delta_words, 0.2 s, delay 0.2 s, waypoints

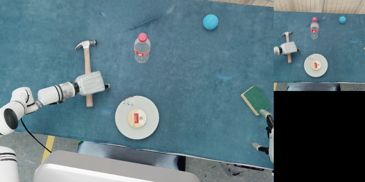R 401 865 38, -53 72 45, 4 -50 86, 105, tips -42 64 139, -52 162 136, -39 79 76, -54 83 61, -64 75 55. L -176 1084 220, -1 100 4, 97 0 24, 84, tips -2 68 146, 12 143 150, 18 84 88, 28 75 78, 50 74 68. Camera 1107, 0 98 19, 100 0 0

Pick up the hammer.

L left 5 down 1 near 1 cw 2 open 6t500501499i500499500
